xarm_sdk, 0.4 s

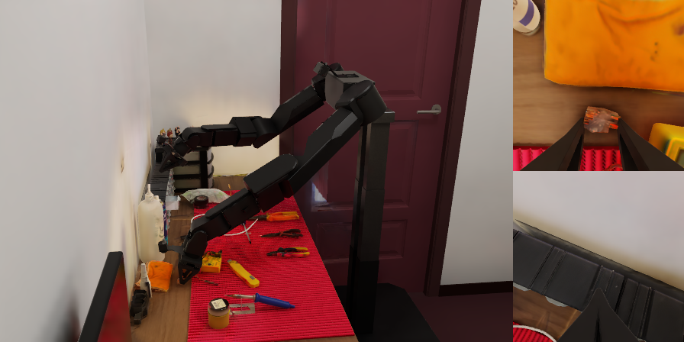R 692 -63 203, 69 19 -70, 38 -92 13, 0. L 604 415 16, 34 -2 -94, 1 -100 3, 33. Camera 514 1786 862, -9 -93 -34, -99 10 0
right.set_servo_cartesian([691.7, -63.5, 202.9, 169.5, -44.8, 30.0])
right.set_gripper_position(0)
left.set_servo_cartesian([603.6, 414.6, 16.4, 178.2, -20.0, 1.4])
left.set_gripper_position(277)

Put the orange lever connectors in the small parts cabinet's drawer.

right.set_servo_cartesian([691.7, -63.3, 202.6, 169.6, -44.7, 30.0])
left.set_servo_cartesian([599.6, 409.0, 65.3, 178.5, -20.1, 1.2])
left.set_gripper_position(170)
